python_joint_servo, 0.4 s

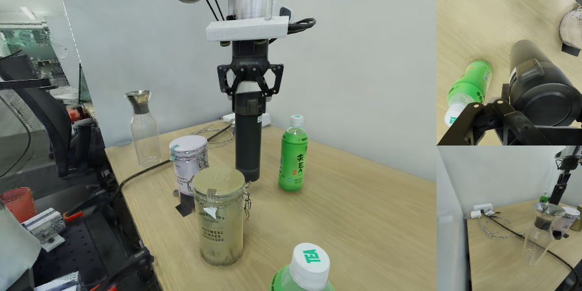R joints -16 3 4 -131 2 135 -44, 510 -104 242, 0 1 -100, -50 87 1, 65. Camera 133 -426 380, 59 69 -42, 74 -67 -5
arm.servo_j([-0.281, 0.047, 0.078, -2.287, 0.040, 2.348, -0.776])
arm.gripper.move(0.065)

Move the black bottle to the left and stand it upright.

arm.servo_j([-0.214, 0.104, 0.133, -2.222, 0.013, 2.343, -0.636])
arm.gripper.move(0.025)
